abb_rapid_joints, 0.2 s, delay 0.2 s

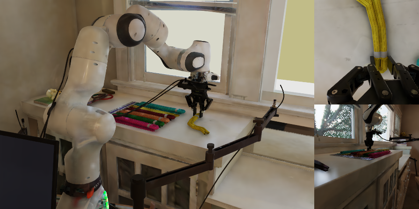R joints -15 21 -16 -103 7 124 -13, 563 -311 18, 1 0 -100, 34 94 0, 30. Camera -790 -459 513, 92 24 -32, 25 -97 1
MoveAbsJ [-14.8,20.6,-15.8,-103.4,7.2,124.1,-12.8], vmax, fine, tool0;
g_MoveTo 30.0;

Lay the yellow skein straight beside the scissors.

MoveAbsJ [-13.7,9.4,-16.0,-101.7,3.1,111.2,-10.3], vmax, fine, tool0;
g_MoveTo 0.4;
